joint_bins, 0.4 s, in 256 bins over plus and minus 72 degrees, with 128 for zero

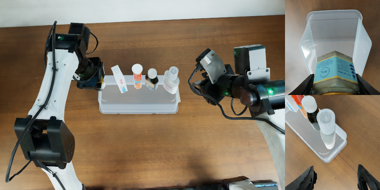R joints 6 76 79 -60 -21 -28, 323 -150 268, 47 42 -78, 66 -75 -1, 47. L joints -8 115 108 -81 14 -91, 384 168 162, -1 -24 -97, 100 -8 1, 40. Camera 42 34 909, 36 -2 -93, -5 -100 0

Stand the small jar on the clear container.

128 128 129 128 128 128 116 126 129 126 131 128 123 81
